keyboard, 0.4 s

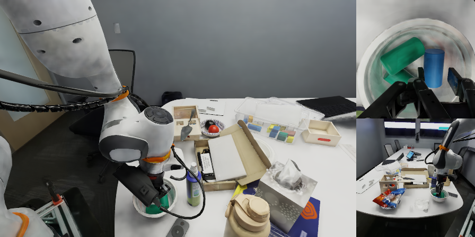R -121 544 378, -19 98 8, -78 -20 60, 39. Camera 602, -2 54 84, 100 5 0

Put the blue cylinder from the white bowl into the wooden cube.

> x1
